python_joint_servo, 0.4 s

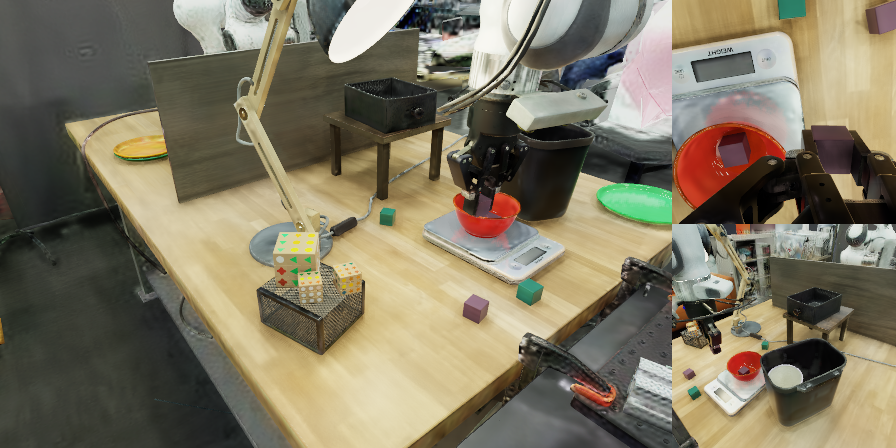R joints 44 -4 -41 -161 -1 160 12, 379 30 122, 2 4 -100, 17 98 4, 26. Camera 27 563 433, 70 -52 -49, -61 -79 -2
arm.servo_j([0.764, -0.076, -0.718, -2.814, -0.023, 2.789, 0.210])
arm.gripper.move(0.026)

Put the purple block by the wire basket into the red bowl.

arm.servo_j([0.737, 0.062, -0.783, -2.663, 0.159, 2.703, -0.110])
arm.gripper.move(0.000)
